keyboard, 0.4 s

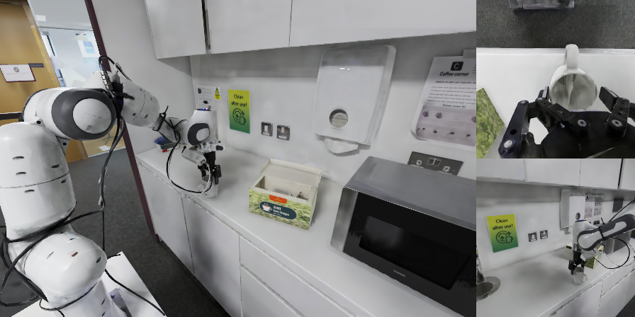R -149 506 835, 0 100 -1, -72 1 70, 88. Camera 587, -1 42 91, 100 3 0

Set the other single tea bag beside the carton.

> x1
